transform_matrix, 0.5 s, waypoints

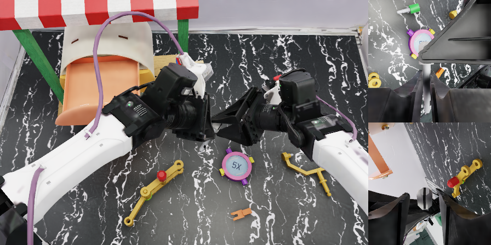R 325 -66 180, 35 77 -54, -36 -42 -83, 42. L 301 -38 192, 36 -62 -70, -36 -78 51, 9. Camera -7 10 853, 44 1 -90, 3 -100 0
right matrix: 0.868 -0.357 0.345 0.325 -0.480 -0.424 0.768 -0.066 -0.128 -0.832 -0.539 0.180; gripper: 0.042
left matrix: 0.862 -0.358 0.358 0.301 -0.070 -0.785 -0.616 -0.038 0.501 0.506 -0.702 0.192; gripper: 0.009

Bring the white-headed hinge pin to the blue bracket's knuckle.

right matrix: 0.862 -0.360 0.357 0.326 -0.490 -0.409 0.770 -0.065 -0.132 -0.839 -0.529 0.177; gripper: 0.041
left gripper: 0.000
